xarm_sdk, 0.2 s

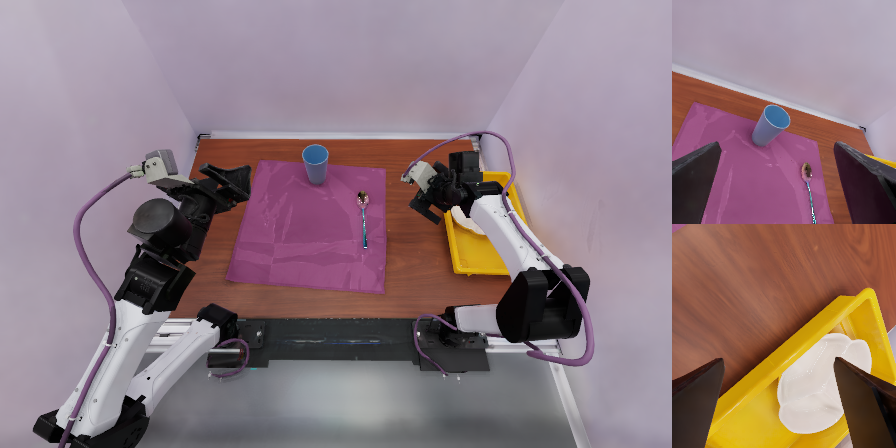R 355 -282 154, 57 19 -80, 75 -52 41, 87. L 265 233 381, 100 -9 1, -8 -87 49, 87. Camera -110 11 853, 48 -1 -88, 0 -100 0
right.set_servo_cartesian([354.8, -281.6, 153.6, 152.5, -26.1, 67.8])
right.set_gripper_position(848)
left.set_servo_cartesian([264.9, 232.9, 381.5, 88.8, -60.7, 86.0])
left.set_gripper_position(844)

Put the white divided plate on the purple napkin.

right.set_servo_cartesian([317.5, -322.6, 145.2, 154.0, -18.6, 71.3])
right.set_gripper_position(850)
left.set_servo_cartesian([264.9, 232.9, 381.5, 88.7, -60.7, 86.1])
